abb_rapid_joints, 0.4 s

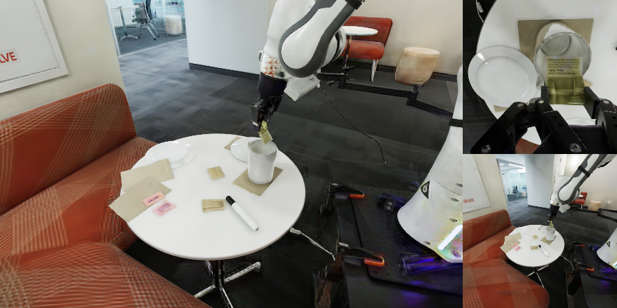R joints -3 -1 -23 -150 0 160 -2, 431 -205 194, 15 -7 -99, 43 90 0, 43. Camera 375 496 566, 17 -81 -57, -98 -21 1
MoveAbsJ [-3.0,-0.9,-22.6,-150.4,0.0,160.3,-1.6], vmax, fine, tool0;
g_MoveTo 43.1;

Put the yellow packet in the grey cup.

MoveAbsJ [-2.3,3.1,-22.0,-152.0,5.3,165.6,-4.9], vmax, fine, tool0;
g_MoveTo 3.1;
